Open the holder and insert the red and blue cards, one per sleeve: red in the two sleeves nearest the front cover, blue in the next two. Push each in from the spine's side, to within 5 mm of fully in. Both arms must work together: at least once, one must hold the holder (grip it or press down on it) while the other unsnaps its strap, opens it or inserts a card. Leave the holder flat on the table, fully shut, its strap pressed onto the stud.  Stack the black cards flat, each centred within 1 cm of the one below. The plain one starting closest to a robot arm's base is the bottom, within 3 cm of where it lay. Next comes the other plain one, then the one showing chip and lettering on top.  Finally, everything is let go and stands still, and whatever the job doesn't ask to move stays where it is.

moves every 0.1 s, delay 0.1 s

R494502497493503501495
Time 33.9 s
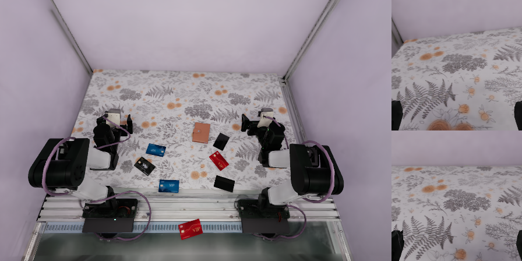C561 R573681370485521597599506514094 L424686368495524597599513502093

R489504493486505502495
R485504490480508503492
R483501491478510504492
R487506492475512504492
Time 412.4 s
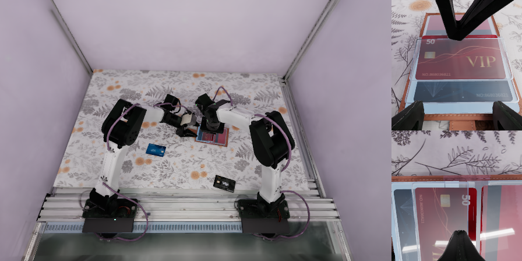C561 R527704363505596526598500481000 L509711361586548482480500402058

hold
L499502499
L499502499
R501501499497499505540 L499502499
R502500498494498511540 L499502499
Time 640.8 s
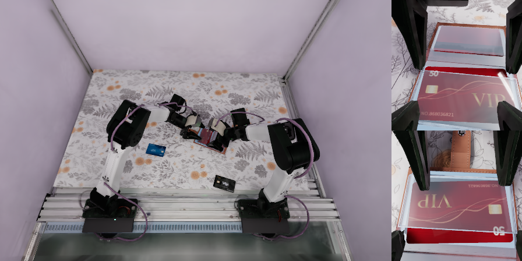C561 R526708356432570522533502595092 L514709357585546474471499404066

R501501502 L499504502
R501501502 L499504502
R501501502 L499504502
R501501502 L499504502
R501501502 L499504502
R501501502 L499504502
R501501502 L499503502
L499504502
L499504502
L499504502
L499504502
L499504502
R501501502 L499504502
R501501502501502500500 L499504502
R501501502 L499504502
R501501502 L499504502
R501500502 L499504502
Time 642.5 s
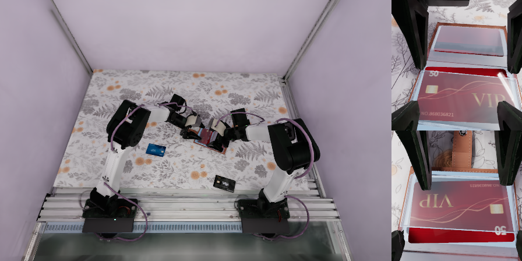C561 R526708356432570522533502594093 L514709357585546474471499404066

R501501502 L499504502
R501500502 L499504502
R501500502 L499504502
R501500502 L499504502
R501500502 L499504502
R501500502 L499504502
R501500502 L499504502
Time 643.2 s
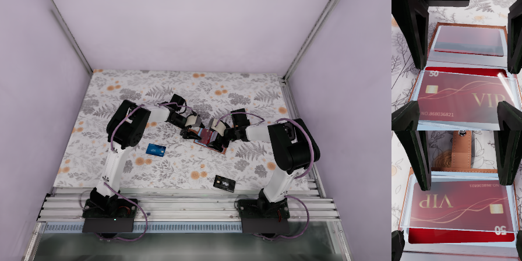C561 R526708356432569522533502594093 L514709357585546474471499404066

R501500502 L499503502
R501500502 L499504502
R501500502 L499504502
R501500501 L499504502
R501500501 L499504502
R501500501 L499504502
L499504502
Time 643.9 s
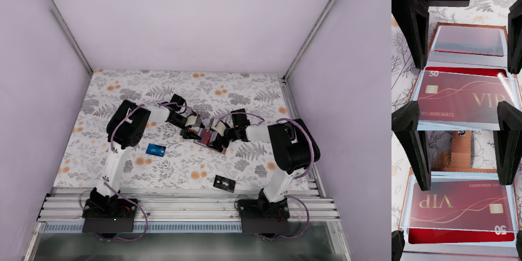C561 R526708356432569523534503594093 L514709357585546474471499404066

L499504502
L499504502
R500500501500500500495 L499503502
R501500501500500500495 L499504502
R500500501500500500494 L499504502
R499499500500499501494 L499504502
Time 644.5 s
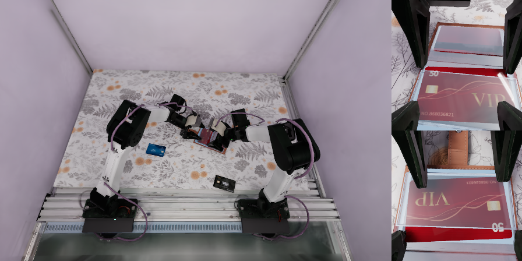C561 R526709356433570524535502594088 L514709357585546474471499404066

R499498500500499501495 L499503502
R499498500500499501495 L499503502
R498498500500499501507 L499504502
R499498500 L499504502
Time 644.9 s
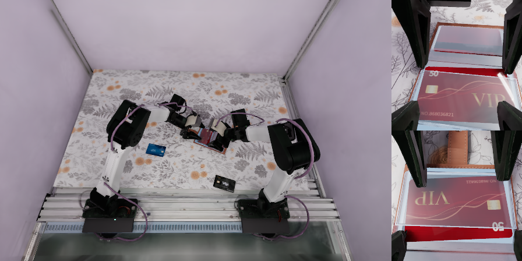C561 R527709356433571524535502594087 L514709357585546474471499404066

R499498500 L499503502
R498498500 L499504502
R499498500 L499504502
R499498500 L499504502
R499498500 L499503502
R499498500 L499503502
R499498500 L499504502
R499498500 L499503502
R499498500 L499504502
R499498500 L499504502
R499498500 L499504502
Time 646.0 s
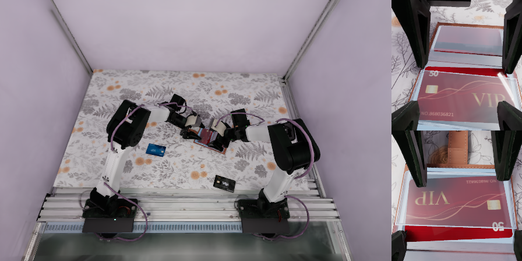C561 R527709356433571524535502594087 L514709357585546474471499404066

R499498500 L499505501
R499499500 L498506501
R498499500 L498507500
R498499500 L497508500
R498499500 L497509499
R499498500 L497510499
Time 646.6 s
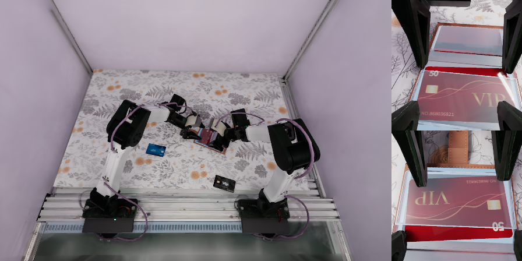C561 R527709356433571523535502594087 L514709357585546474471500404066

R498499500 L497510499500499503500
L497510499500499503500
R499499500 L497510499500499503500
L497510499500499504500
L497510499500499504500
L496510499500499504500
L496510500499499504500
L496510500499499504500
L497510499499499504500
L497510499500499504500
L497510499500499504500
L496510499499499504500
L496510500499499504500
R499499500500499501500 L496510500500499504500
R499499500500498501500 L497510499500499504500
R500499500500497501500 L497510499500499504500
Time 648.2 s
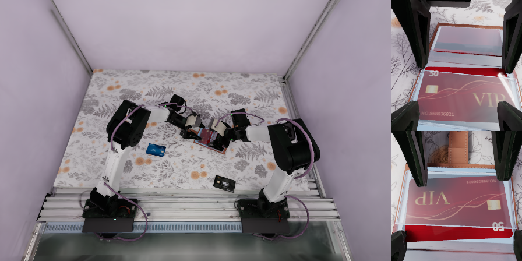C561 R527709356433571523534501594087 L514709357585546474471500404066

R500499500500496501500 L497510499499499504500
R500499500500496500500 L496510500499499504500
R500499500500495500500 L496510500500499504500
R500499500500495499500 L497510499500499504500
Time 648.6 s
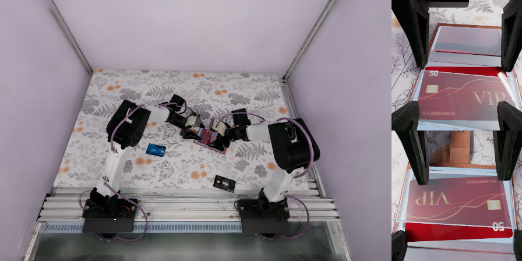C561 R527709356432570522532502595087 L514709357585546474471500404066

R500499500500495500500 L497510499500499504500
R500499499500496499500 L497510499500499504500
R500499499500497499500 L496510500500499504500
L496510500500499504500
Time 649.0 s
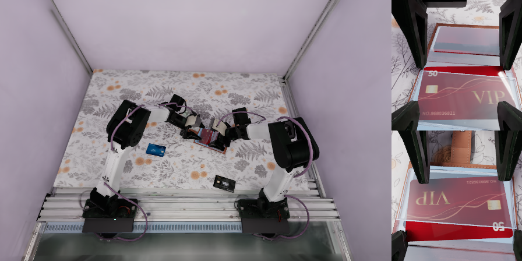C561 R527709356431570520530502595087 L514709357585546474471500404066

L496510500500499504500
L497510499500499504500
L497510499500499504500
L497510499500499504500
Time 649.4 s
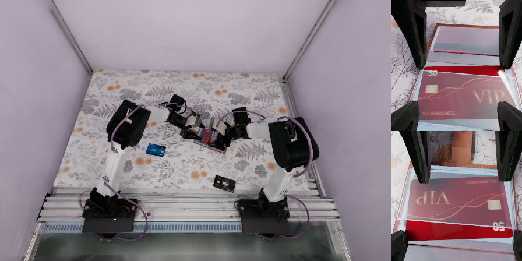C561 R527709356431570519529502596087 L514709357585546474471500404066

L496510500500499504500
L496510500500499504500
L496510500500499504500
L497510499500499504500
L497510499500499504500
L496510500500499504500
R500500499501498500500 L496510500500499504500
L496510500500499504500
R501500499500497500500 L497510499500499504500
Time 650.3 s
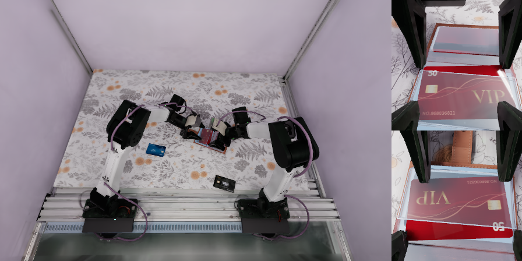C561 R527709356431570519528502596087 L514709357585546474471500404066

R501500498500496500500 L497510499500499504500
R501500498500496501500 L497510499500499504500
R502501498500496501500 L496511500500498504500
R502501497500496501500 L496511500500498504500
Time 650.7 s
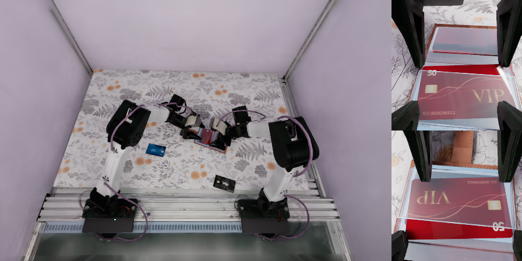C561 R527708356431570517526501597087 L514709357585545474471500404066

R502502497499496500500 L496511500500498504500
R501502497 L496511500500499504500
R503505498497501498507 L496510500500499504500
R507509502496505496500 L496510500500499504500
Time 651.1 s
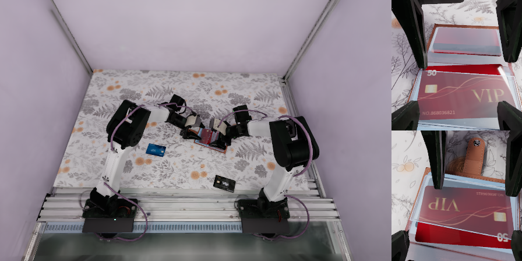C561 R526706355426566513516500599084 L514709357585545474471500404066

R509511503496507494500 L497510499500499504500
R509511504496507494507 L497510499500499504500
R509511505497507494500 L497510499500499504500
R508510505498506494500 L496510500500499504500
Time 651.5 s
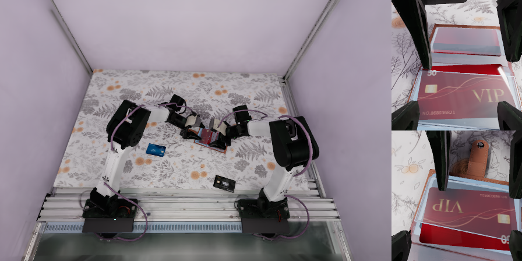C561 R526706354426566512516501599081 L514709357585545474471500404066

R507507504499505495500 L496511500500499504500
R506505504500504496500 L496510500500499504500
R505505503500503497500 L497510499500499504500
R504504501 L497510500500499504500
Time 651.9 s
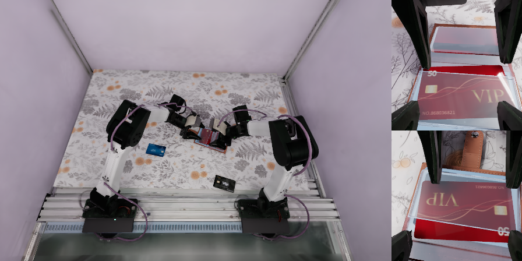C561 R527708355428569513520502598080 L514709357585545474471500404066

R502503500 L497510500500499504500
L497510500500499504500
L497510500500499504500
L497510500500499504500
L496510500500499504500
L497510500500499504500
L497510500500499504500
L497510500500499504500
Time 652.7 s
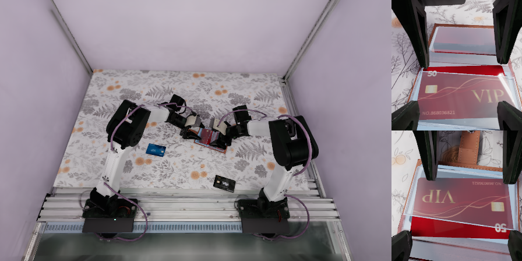C561 R527708356430569514522502598080 L514709357585545474471500404066

L497510500500499504500
L497510500500499504500
L497510500500499504500
R502500498501503504507 L497510500500499504500
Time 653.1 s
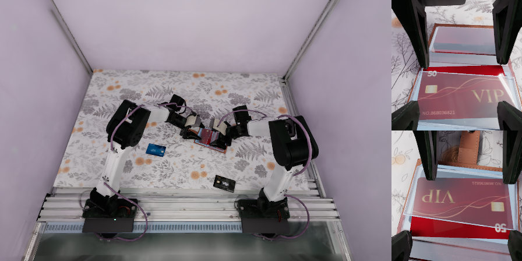C561 R527708356429569514522502598080 L514709357585545474471500404066

R504500497501507508500 L496510500500498504500
R505499495501511511500 L497510500500499504500
R506498494500513513507 L497510500500499504500
R505498495500509509500 L497510500500499504500
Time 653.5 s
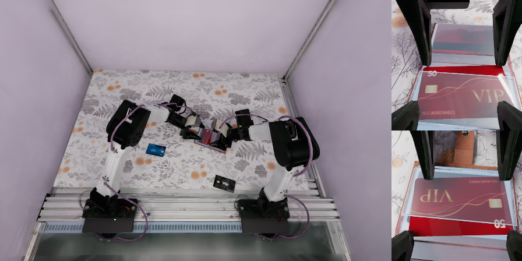C561 R528709356426563521528501596077 L514709357585545474471500404066

R503498496499505505500 L496510500500498504500
R502500497498502502507 L497510500500498504500
R501502497 L496510500500499504500
R499501498 L497510500500499504500
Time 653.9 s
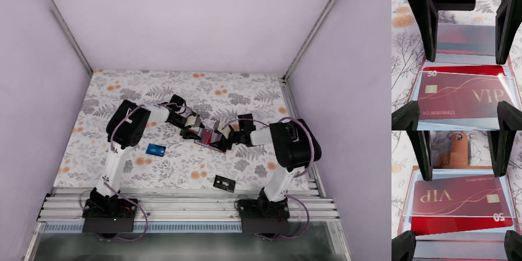C561 R529709355423559526533502594073 L514709357585545474471500404066

R499501499499500500507 L496510500500499504500
R498501499 L497510500500499504500
R498501500 L497510500500498504500
R497501500499500500507 L497510500500499504500
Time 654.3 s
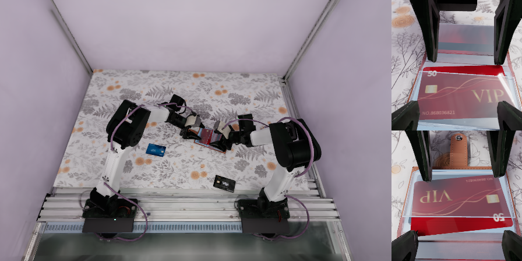C561 R529709355423558526534502594070 L514709357585545474471500404066

R497501500 L497510500500499504500
R497501500 L496510500500499504500
R497501499499500499507 L496510500500498504500
R497501499 L497510500500498504500
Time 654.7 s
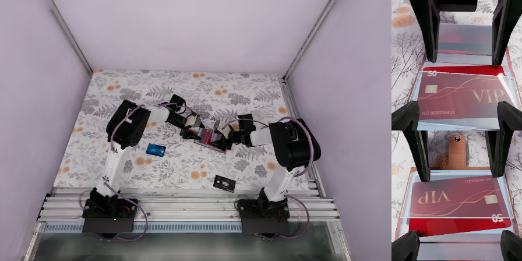C561 R529709355423558527534502594068 L514709357585545474471500404066

R497501499 L497510500500499504500
R497501499499500499507 L497510500500499504500
R498501499 L496510500500499504500
R498501499 L497510500500498504500
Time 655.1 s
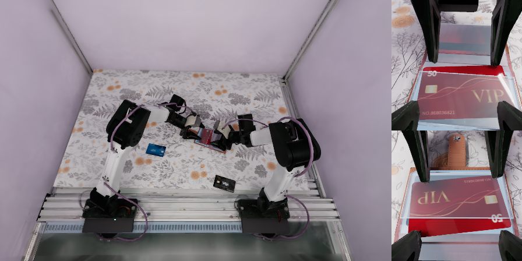C561 R529709355423558527534502594064 L514709357585545474471500404066

R498500499 L497510500500498504500
R498500499 L497510500500499504500
L496510500500499504500
L496510501500498504500
L497510500500498504500
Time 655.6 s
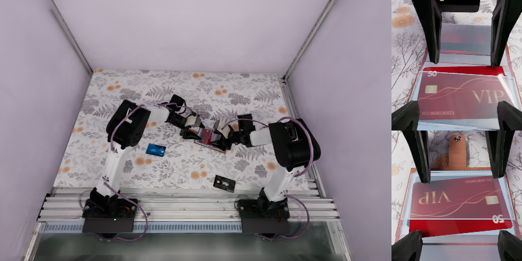C561 R528709355423558527535502594063 L514709357585545474471500404066

L497510500500499504500
R498500499 L497510500500499504500
R497500500 L496510500500499504500
R497500500 L497510500500498504500
R496500500 L497510500500498504500
R497500500 L497510500500499504500
R497500500 L496510500500499504500
R497500500 L496510500500499504500
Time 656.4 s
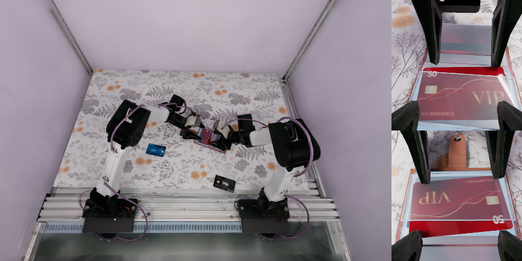C561 R528709355424559527535502594063 L514709357585545474471500404066

R497500500 L496510500500498504500
R497500500 L497510500500499504500
R497500500 L497510500500499504500
R497500500 L497510500500499504500
R498500500 L497510500500498504500
R498500500 L497510500500499504500
R498500500 L497510500500499504500
R498500500 L496510500500499504500
R498500500 L496510500500498504500
R498500500 L496510500500498504500
L497510500500499504500
L497510500500499504500
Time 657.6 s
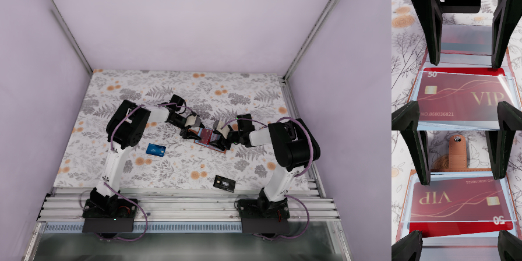C561 R528709355424559527535503594063 L514709357585545474471500404066

L497510500500499504500
L497510500500499504500
R500499500500499501500 L497510500500499504500
R502499499 L497510500500498504500
R503499499 L496510500500498504500
R505498499501499502500 L496510500500499504500
R504495499502498504530 L496510500500499504500
R503491499503497507530 L497510500500499504500
R502492498503497507520 L497510500500499504500
R503493502504499505500 L497510500500499505500
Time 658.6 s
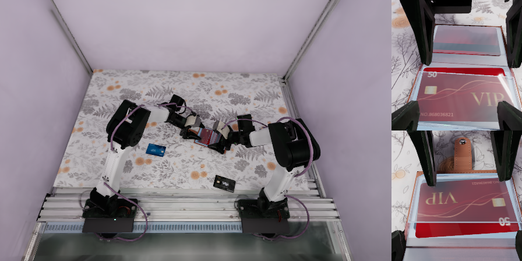C561 R527709354422557525533504594092 L514709357585545474471500404066

R503493502504499504500 L497510500500499504500
R503493502504499504500 L497510500500499504500
R503493502503499504500 L496510500500498504500
R503493502503499504500 L496510500500498504500
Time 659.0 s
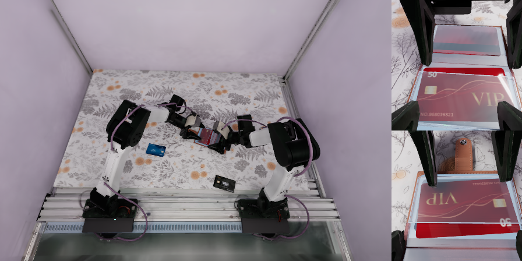C561 R527709354422557525533504594092 L514709357585545474471500404066

R500493503505498506495 L496510500500498504500
R497493504506497508495 L497510500500499504500
R495494504506497507500 L497510500500499504500
R495494502504497506500 L497510500500499504500
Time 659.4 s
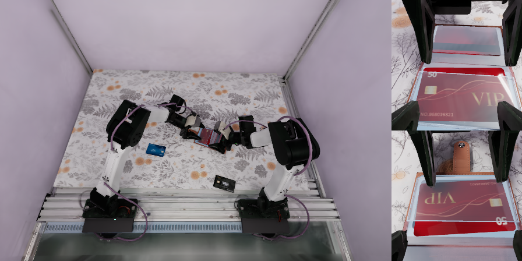C561 R528708355419553526532503595088 L514709357585545474471500404066

R497493502503498504500 L496510500500498505500
R498493502502499503500 L497510500500498505500
R498494501 L497510500500499505500
R499495501 L496510501500498504500
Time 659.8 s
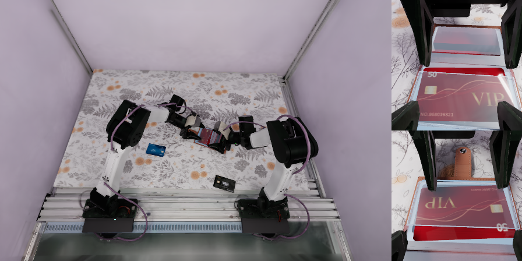C561 R527708355418550526531501595088 L514709357585545474471500404066

R497497501 L496510501500498504500
R496498501 L496510501500498505500
R496499501 L497510500500499504500
R497500500 L497510500500499504500
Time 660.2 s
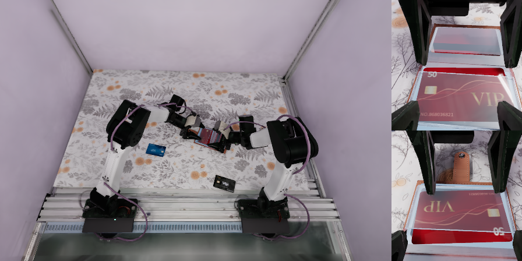C561 R527707355417549527531500595088 L514709357585545474471500404066

R497501500 L496510500500498504500
R498501500 L496510500500498505500
R497501500 L497510500500499504500
R498500500 L497510500500499504500
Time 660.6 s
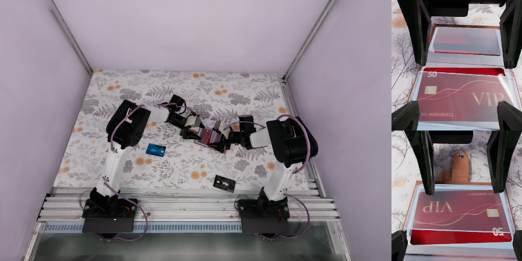C561 R527707356417549527531500595088 L514709357585545474471500404066

L496510500500498505500
L496510500500498505500
R499499501 L496510500500498505500
L496510501500498504500
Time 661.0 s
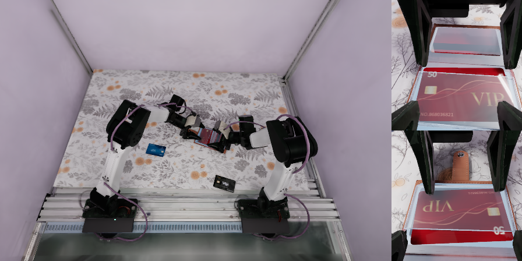C561 R527708356417549527532501595088 L514709357585545474471500404066

L496510501500499504500
L496510500500499504500
L497510500500499505500
R498499501 L497510500500499505500
R497498502 L497510500500499505500
R497498503 L496510500500498505500
R496499503501501499500 L496510500500498504500
R498500502 L496510501500498504500
R499501500 L496510500500498505500
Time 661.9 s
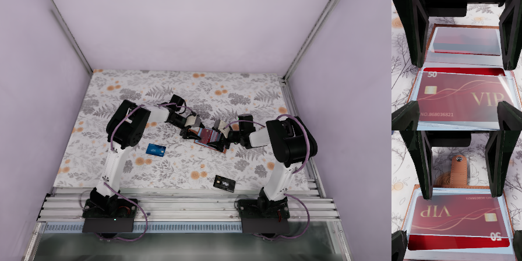C561 R526707356417548527531501595088 L514709357585545474471500404066

R501502501 L497510500500499504500
R501502502 L497510500500499504500
R501502502 L496510501500499504500
R501502501 L496510500500498505500
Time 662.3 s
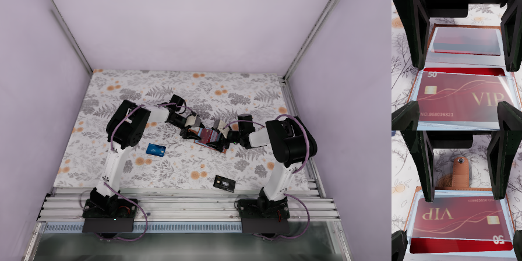C561 R525707356416548527531501595088 L514709357585545474471500404066

R502502501 L497510500500499505500
R502502500 L497510500500499505500
R502502500 L496510500500498505500
R501501499 L496510501500498504500
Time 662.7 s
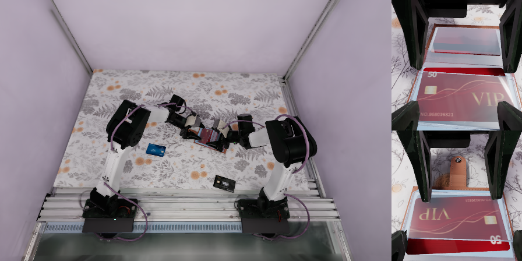C561 R525707357417549528532500595088 L514709357585545474471500404066

L496510501500498505500
L496510501500498505500
R500501498 L497510500500499504500
R500501498 L496510500500499504500
R501501498 L496510500500499505500
R501501498 L496510500500498505500
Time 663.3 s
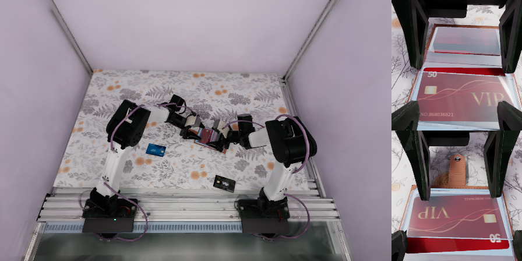C561 R526707357418549528532500595088 L514709357585545474471500404066

L497510500500499505500
R501500498499499501500 L497510500500499505500
L496510501500498505500
L496510501500498504500
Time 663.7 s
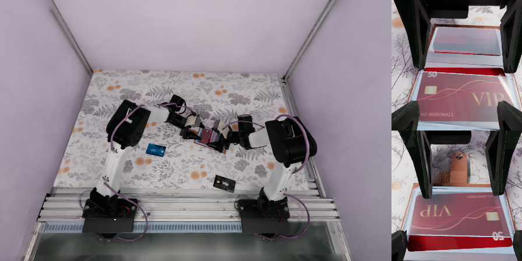C561 R526707356418549528532501595088 L514709357585545474471500404066

L496510501500498505500
L496510500500499505500
L497510500500499504500
L496510501500498505500
L496510500500498505500
L496510500500499505500
L496510500500498504500
L496510500500498505500
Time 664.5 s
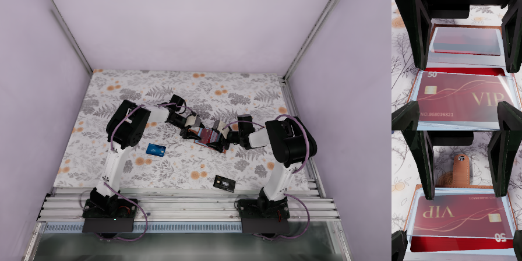C561 R525707356417549527531501595088 L514709357585545474471500404066

L497510500500499505500
L497510500500499504500
L496510501500498505500
L496510501500498505500
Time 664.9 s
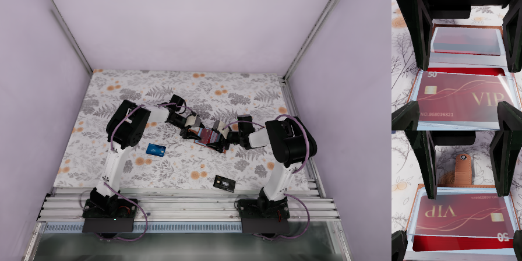C561 R525707355417549526531502595088 L514709357585545474471500404066

R500500502 L496510500500498505500
R500501502 L496510500500498505500
R501501502501499500500 L496510501500498505500
R501501502 L496510501500498504500
R501501501 L496510501500499504500
R501501501500499500500 L496510500500499504500
R502501501 L497510500500499505500
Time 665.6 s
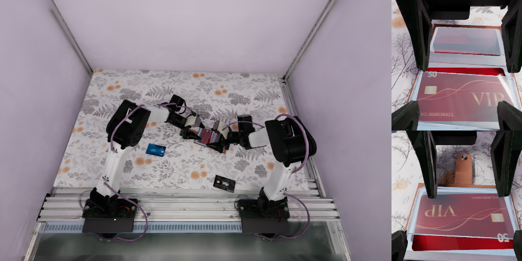C561 R525708355416548526530501595088 L514709357585545474471500404066

R502501501500498500500 L497510500500499505500
R502502501 L497510500500499505500
R502502501 L496510500500498504500
R501502501 L496510500500498505500
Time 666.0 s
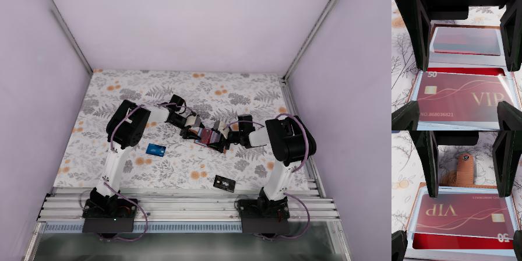C561 R526708355415548524528501596088 L514709357585545474471500404066

R501502501 L496510500500498505500
R501502501 L496510500500499504500
R501502501 L496510501500499504500
R501501501 L496510501500498504500
R501501501 L497510500500499505500
R501501501 L497510500500499505500
R501501501 L497510500500499505500
R501501501 L496510500500498505500
R501501501 L496510500500498505500
R501501501 L496510501500498505500
R501501501 L496510501500498504500
L496510501500499504500
R501501501500500499505 L496510500500499505500
R502501501500500499505 L497510500500499505500
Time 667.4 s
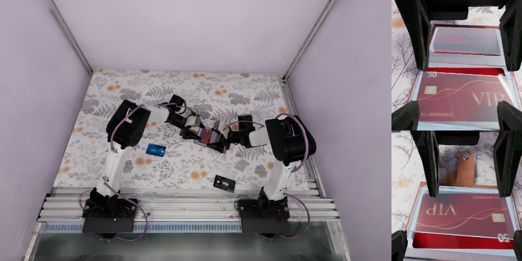C561 R526708355415548523527501596088 L514709357585545474471500404066

R502501501 L497510500500499505500
R502501502 L496510500500498505500
R502501502 L496510500500498505500
R502501502 L496510500500498505500
